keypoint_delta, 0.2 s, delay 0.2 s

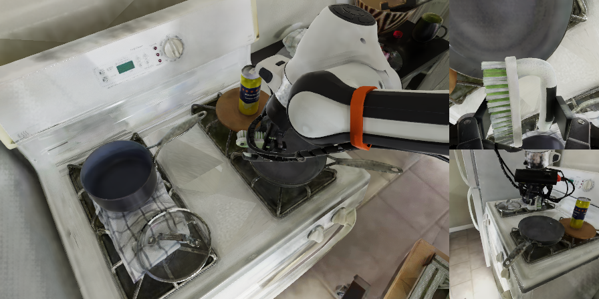R 82 568 405, -29 96 1, -4 0 -100, 64. Camera 732, 0 82 57, 100 0 0

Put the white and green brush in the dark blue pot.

R428484496509504461508503540
